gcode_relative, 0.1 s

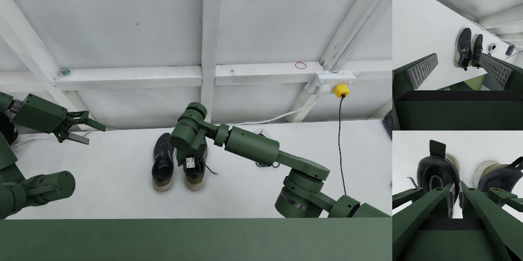R 429 37 79, -1 11 -99, -13 98 12, 8. L 480 345 244, 12 -57 -81, 19 -79 58, 84. Base. Head 0 55. Camera 115 -1 787, 58 0 -82, 0 -100 0

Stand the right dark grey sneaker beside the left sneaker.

T1 G91 G1 X-0.2 Y0.3 Z0.6 A0.1 B-0.1 C0.0 S25.7
T2 G91 G1 X0.0 Y0.0 Z0.0 A0.0 B0.0 C0.0 S85.2
